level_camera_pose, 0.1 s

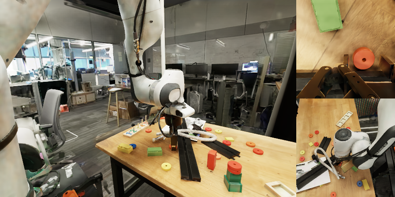R 105 361 610, 1 100 8, 13 -8 99, 49. Camera 375, -1 22 98, 100 3 0
R526590403501600508513492599049

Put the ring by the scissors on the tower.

R526590403501600508513492599046
